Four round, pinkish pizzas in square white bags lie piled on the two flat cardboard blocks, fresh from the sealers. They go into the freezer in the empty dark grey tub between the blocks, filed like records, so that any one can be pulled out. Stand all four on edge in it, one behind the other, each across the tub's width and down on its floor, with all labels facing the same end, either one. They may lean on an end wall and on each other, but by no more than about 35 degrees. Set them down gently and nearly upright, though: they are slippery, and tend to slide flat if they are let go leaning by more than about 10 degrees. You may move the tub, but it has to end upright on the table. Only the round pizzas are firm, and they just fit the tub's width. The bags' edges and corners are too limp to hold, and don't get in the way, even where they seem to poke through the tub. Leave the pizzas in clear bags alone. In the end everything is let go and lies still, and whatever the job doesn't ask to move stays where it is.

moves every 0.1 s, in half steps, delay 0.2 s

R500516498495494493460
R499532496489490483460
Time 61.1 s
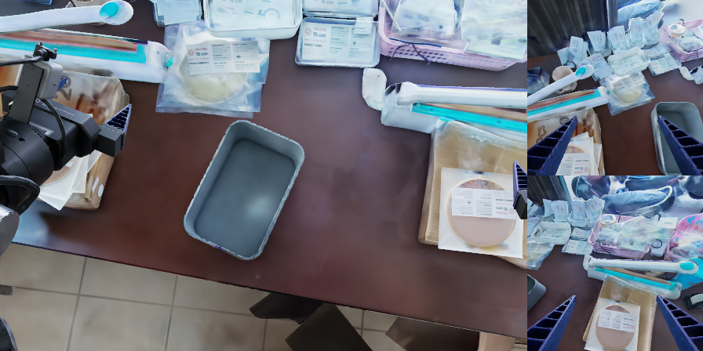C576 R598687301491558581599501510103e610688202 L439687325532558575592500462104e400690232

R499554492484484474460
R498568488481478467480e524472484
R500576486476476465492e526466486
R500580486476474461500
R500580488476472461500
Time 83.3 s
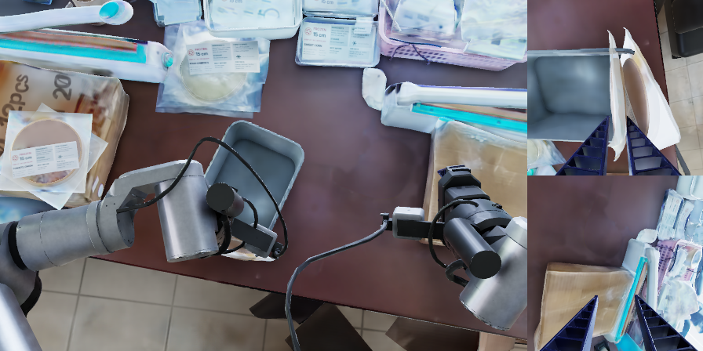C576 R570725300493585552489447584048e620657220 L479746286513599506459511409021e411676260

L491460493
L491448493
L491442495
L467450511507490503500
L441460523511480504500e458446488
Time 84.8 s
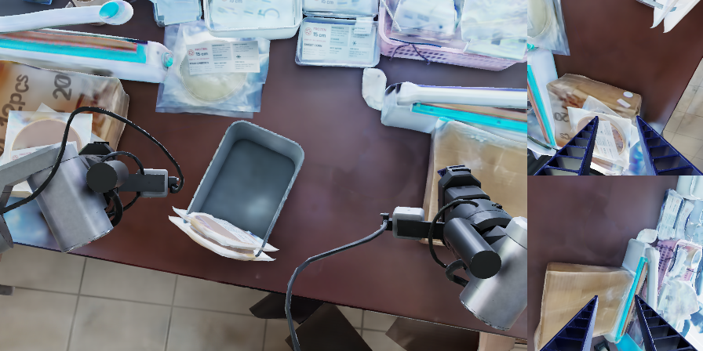C576 R570725300493585552489447584048e620657220 L423731307491594533505533406049e387649243

L405492539515474506500e488492477
L418494531513480504500
L436494528511484504500
L450496520507488503500
L476496512504494501500
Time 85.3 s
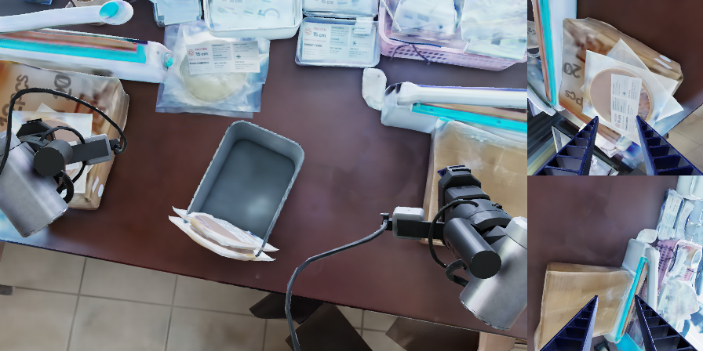C576 R570725300493585552489447584048e620657220 L402730316480589540521544413049e385646238

L490496503
hold
hold
hold
hold
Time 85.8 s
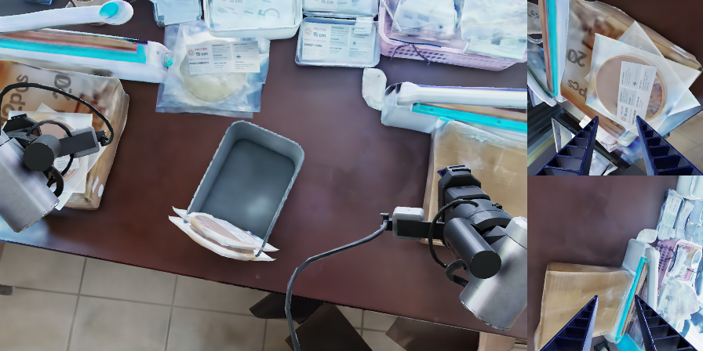C576 R570725300493585552489447584048e620657220 L400730318478588541522546414049e386649240

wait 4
L502506528502500500500
L502514554504500499500
L505528588506500501500
L505534611509500503500
L508542602508500501500
L502544591509500503500
L498542551
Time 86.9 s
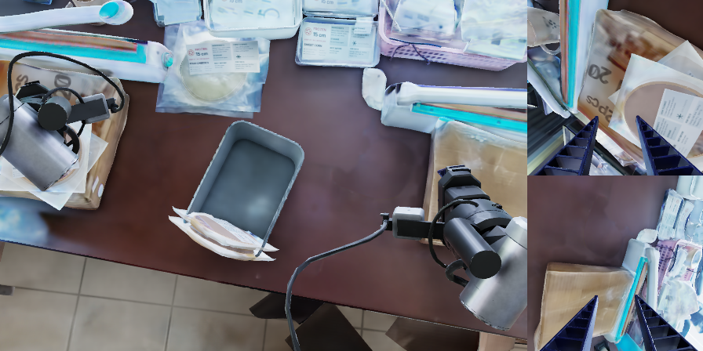C576 R570725300493585552489447584048e620657220 L402736339478585547521551417049e392660248

L496534517
L494518487
L499506470
L496500450
L495500438
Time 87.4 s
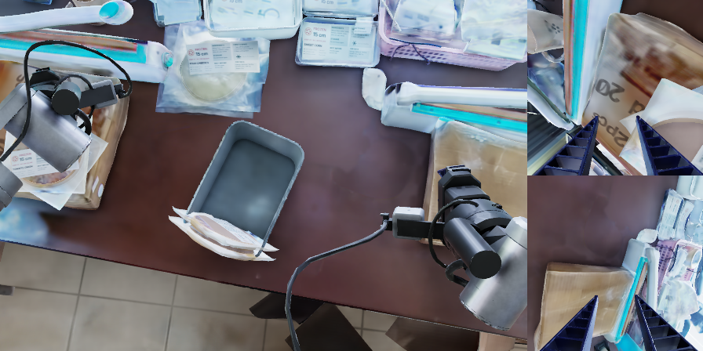C576 R570725300493585552489447584048e620657220 L401742341477584549521553418049e395665250

L493502444
L498504458
L503478469509502503500e479488467
L508452472519502505500e474478462
L512454444532504509500
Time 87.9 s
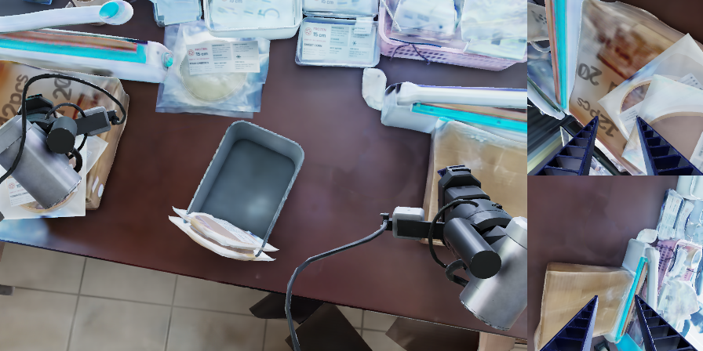C576 R570725300493585552489447584048e620657220 L399740331475582551520556420049e388661241

L509470414543506514500
L513496377543510514500
L509504363543508514500
L511516361538506512500
L517526360536504511500e507572388
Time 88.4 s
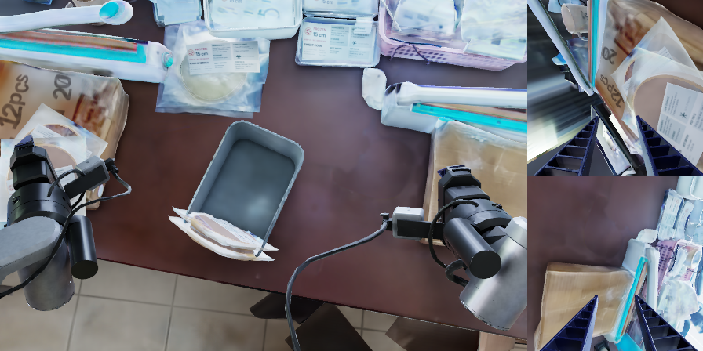C576 R570725300493585552489447584048e620657220 L400730312470553579508584447049e382660223

L515548384530502510500e522588395
L510568409526502508500e538592415
L499574454517500507500
L490568489511500506500
L494536503505500503500
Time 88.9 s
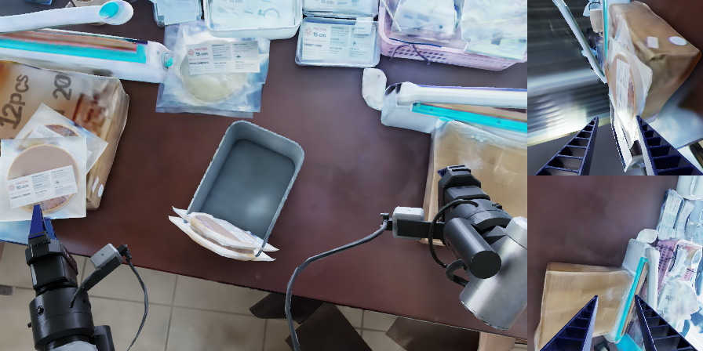C576 R570725300493585552489447584048e620657220 L403742289469525592500596474049e386676204

L496514499
hold
hold
L501502518
L499504535
L493500546
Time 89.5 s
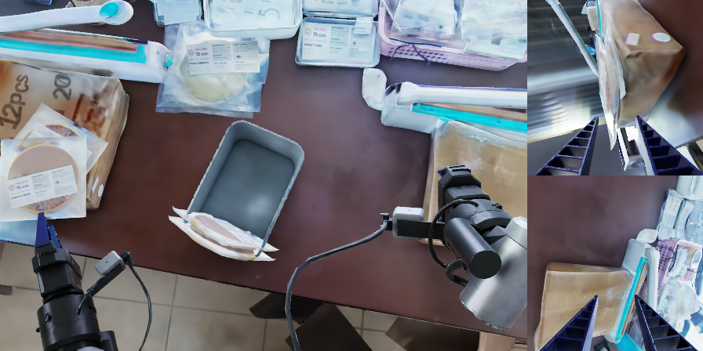C576 R570725300493585552489447584048e620657220 L402746290469524592499597474049e389682203

L487500547
L489496532500500502460
L495492517502500502460
L499488504500500500466
L500482502500500500481
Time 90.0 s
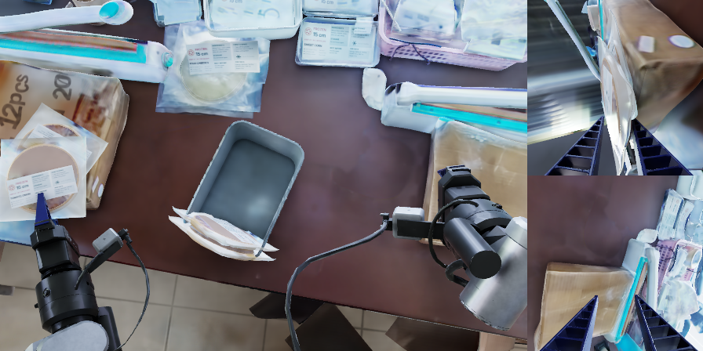C576 R570725300493585552489447584048e620657220 L400745299469524592499597475020e389682207

L502478500498500500483
L502476500498500500484
L513468508494502499485
L525464516490502498486
L556462536483504496490
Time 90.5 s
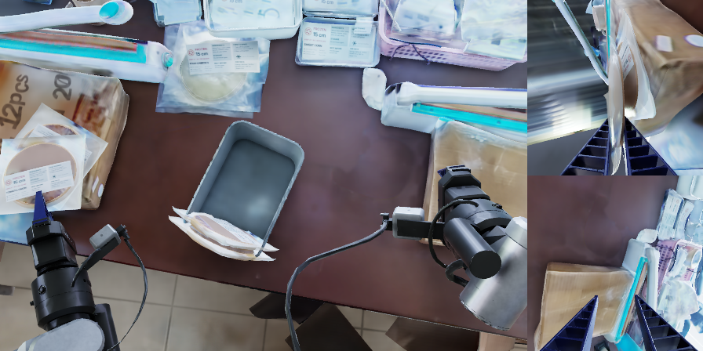C576 R570725300493585552489447584048e620657220 L402738300469527591499596471015e387679211

L581462550477508497490
L600460556475514498490
L605466551473514498490
L610468542473516496490
L613470535473520496490
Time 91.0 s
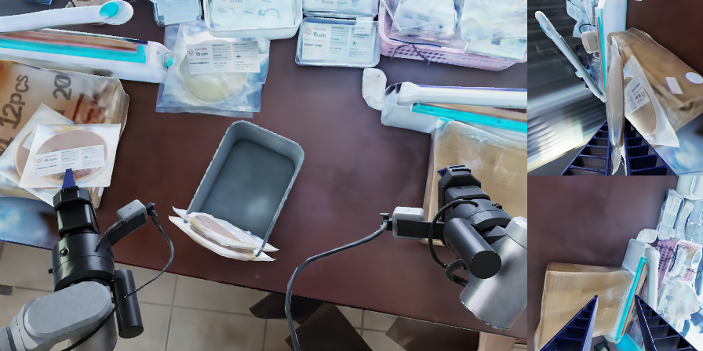C576 R570725300494585552489447584048e620657220 L420732310475548584496586450015e388677221

L609470526473522496490
L608470518471522496490
L606472508471524496490
L605474500471524494490
L599478489469524495490
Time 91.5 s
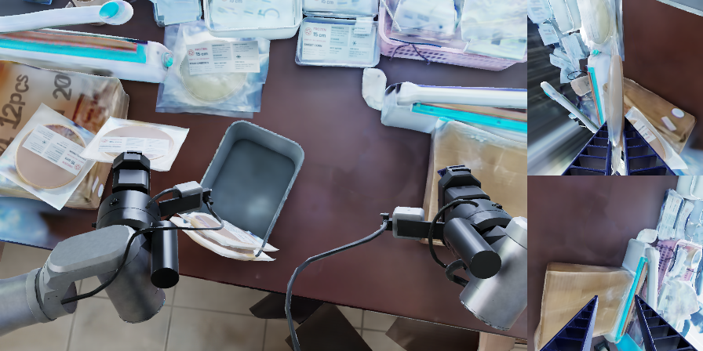C576 R570725300493585552489447584048e620657220 L451727313494574567485566426014e398680242

L597480485469526493490
L593484476468526491490
L590486468468526491490
L579492464471524492490e530466548
L566496466474520492490e521460541
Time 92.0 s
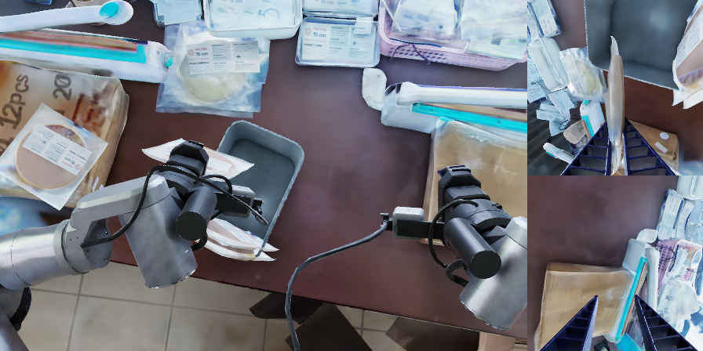C576 R570725300493585552489447584048e620657220 L474724306511590542470544415014e408679256

L544498473481516495490
L537500476483512495490
L522500486491506497490
L506498501e497484507
Le493484505
